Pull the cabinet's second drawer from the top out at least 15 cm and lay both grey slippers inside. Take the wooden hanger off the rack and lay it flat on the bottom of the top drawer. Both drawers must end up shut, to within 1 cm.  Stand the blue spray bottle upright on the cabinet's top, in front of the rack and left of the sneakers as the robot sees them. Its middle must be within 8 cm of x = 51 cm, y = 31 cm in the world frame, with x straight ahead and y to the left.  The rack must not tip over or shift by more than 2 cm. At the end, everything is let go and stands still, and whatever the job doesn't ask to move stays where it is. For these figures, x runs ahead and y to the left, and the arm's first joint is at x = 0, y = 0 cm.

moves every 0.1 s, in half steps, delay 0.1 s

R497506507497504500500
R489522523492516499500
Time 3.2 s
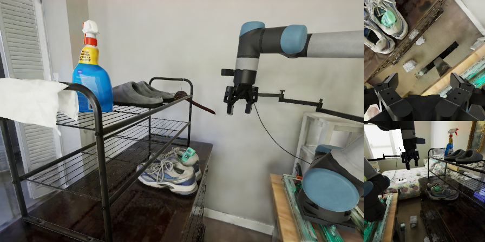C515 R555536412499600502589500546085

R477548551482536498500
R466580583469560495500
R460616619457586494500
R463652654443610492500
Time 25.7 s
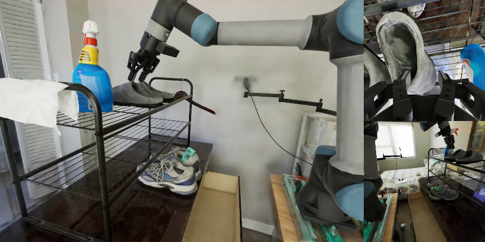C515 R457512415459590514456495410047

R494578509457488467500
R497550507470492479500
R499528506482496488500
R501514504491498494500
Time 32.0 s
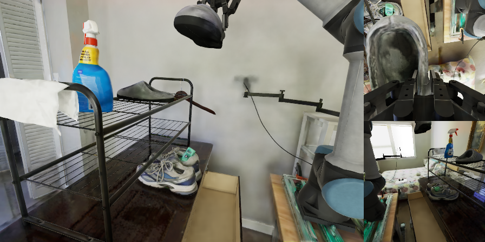C515 R524468388505596472589483457019

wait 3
R498504501
R496512501
R492526503
R487544502
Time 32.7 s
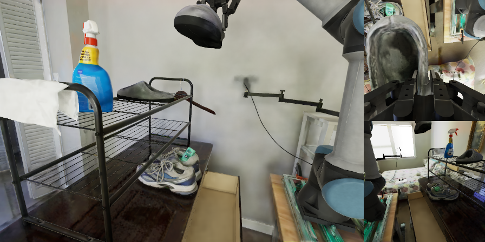C515 R524468388505596472589483458019

R484564502
R481586501
R479606498
R482628496
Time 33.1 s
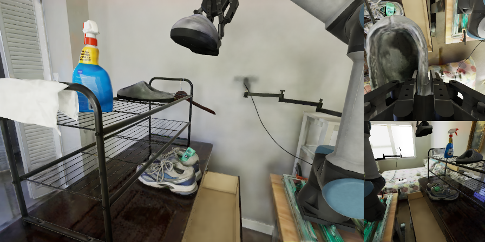C515 R522477388505596472589483458019

R484650492
R492670486
R500688480
R512706472
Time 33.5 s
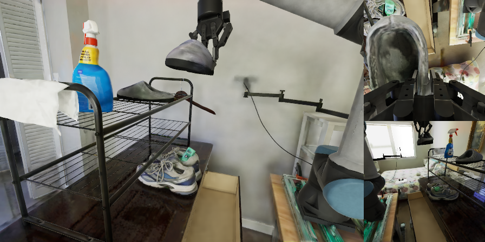C515 R520495388505596472589483458019

R524720465
R539732458
R556740451
R571746444
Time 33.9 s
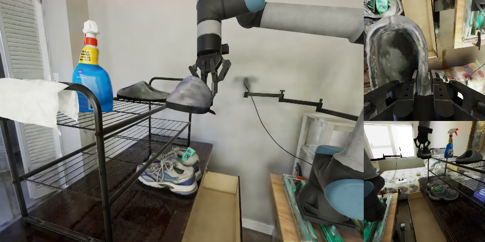C515 R522521384505596472589483458019

R561688454
R570690450
R582690446
R598702438
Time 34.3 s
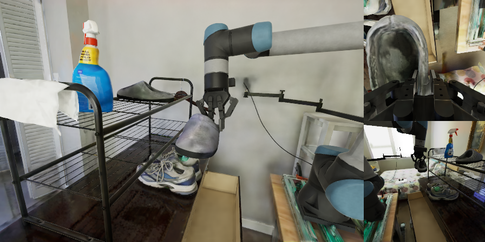C515 R530546378505596472589483458019

R613710431
R623708427
R628698428
R627682429
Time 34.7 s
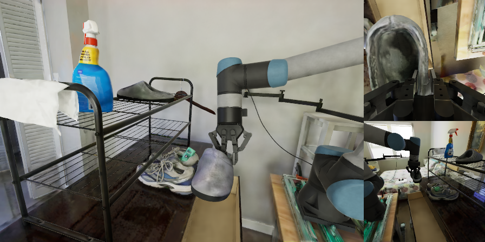C515 R543571370505596472589483458019

R623664434
R613642441
R599618449
R583594458
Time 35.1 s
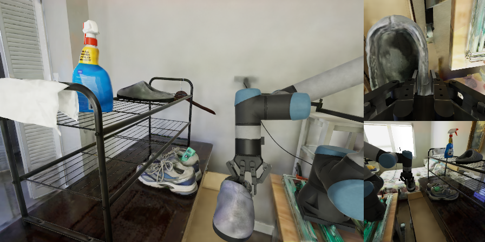C515 R557590363505596472589483458019

R561566469
R539542479
R522524487
R511512492
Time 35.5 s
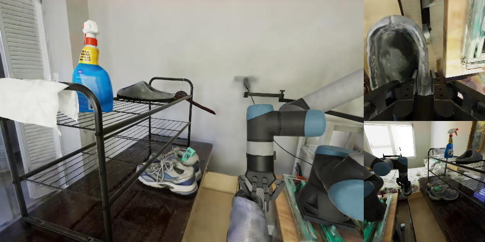C515 R564597360505596472589483458019

R507506495
R505504497
R503502498
R503502498
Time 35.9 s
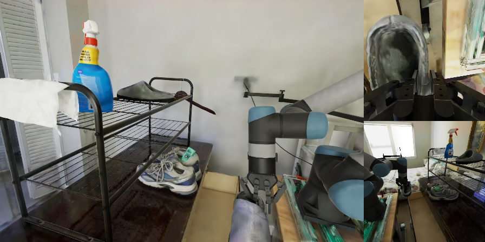C515 R564598359505596472589483458019

hold
hold
R496502501
R486508505
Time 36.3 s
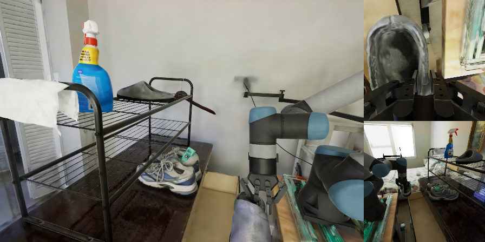C515 R565598359504596472589483457019

R474516511
R456528517
R439544524
R423560530
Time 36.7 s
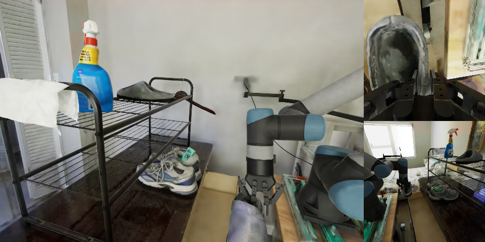C515 R561600360504596472589483457019

R410580535
R402600535
R399622538
R401644534
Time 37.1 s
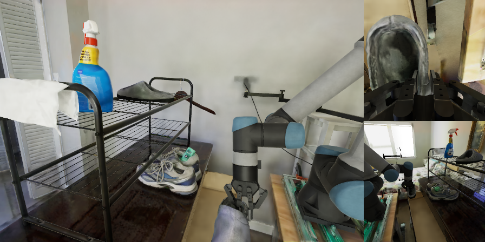C515 R551610364504596472589483457019

R409662531
R420678525
R435690519
R452698512
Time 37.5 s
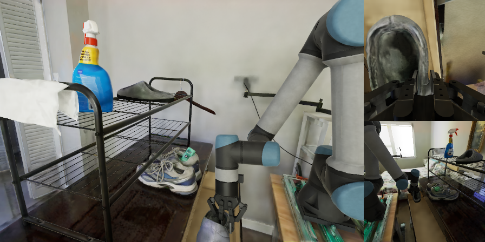C515 R540629368504596472589483457019

R469700505
R484696499
R500684493
R510668490
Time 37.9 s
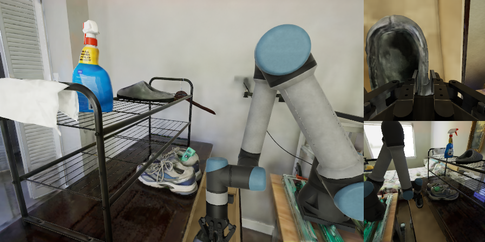C515 R537652368504596472589484457019

R519646489
R521618488
R517588490
R513558493
